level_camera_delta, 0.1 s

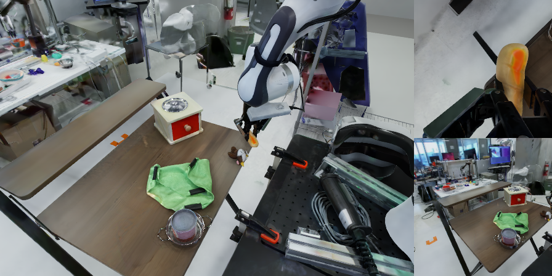R 163 607 722, 3 100 -2, -95 2 -30, 28. Camera 630, 0 65 76, 100 0 0

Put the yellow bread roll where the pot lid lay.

R492506513502499503473
